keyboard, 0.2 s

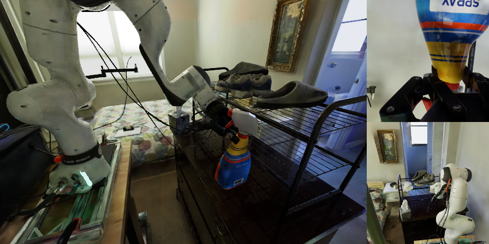R 168 255 396, 36 31 -88, 90 12 41, 42. Camera 528, -2 43 90, 100 5 0

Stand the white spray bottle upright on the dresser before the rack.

> a1 f27 x38
